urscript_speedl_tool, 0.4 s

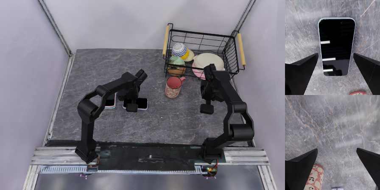R 311 842 425, 1 100 1, -19 1 -98, 86. L -67 913 472, 3 100 3, 10 -3 99, 77. Camera 949, -2 87 49, 100 2 0

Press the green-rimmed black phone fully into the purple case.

speedl(in_tool([0.000, 0.000, 0.000, 0.00, 0.00, 0.00]), a=5) # right
rq_move(0) # right
speedl(in_tool([-0.002, 0.004, 0.004, 0.04, 0.05, -0.02]), a=5) # left
rq_move(103) # left
